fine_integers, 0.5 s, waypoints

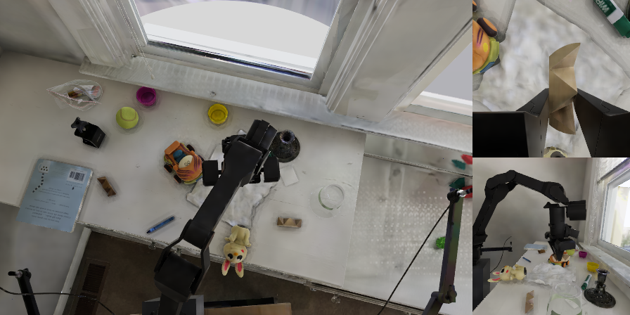R 370 -199 90, 14 7 -99, 2 -100 -7, 18. Camera 118 -185 1072, 29 -1 -96, -6 -100 -1
36986,-19873,9046,-30632,-276,-2149,1844

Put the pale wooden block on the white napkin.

40466,-19390,2407,-30631,-611,-2017,500
